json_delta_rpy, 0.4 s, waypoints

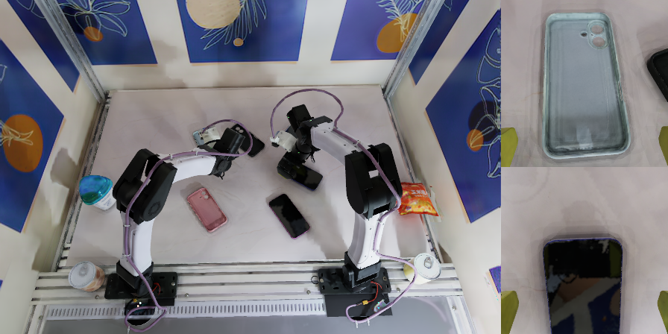R 383 -159 52, 18 15 -97, 81 -59 6, 93. L 437 111 44, 68 22 -70, 38 -92 8, 93. Camera -168 -15 952, 51 0 -86, -2 -100 -1

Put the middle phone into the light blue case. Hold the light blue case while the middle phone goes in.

{"right": {"position": {"x": -3.3, "y": 2.8, "z": -3.2}, "rotation": {"roll": -1.0, "pitch": 0.9, "yaw": 1.4}}, "left": {"position": {"x": 1.2, "y": 3.4, "z": 0.1}, "rotation": {"roll": 2.1, "pitch": -0.5, "yaw": 1.5}}}
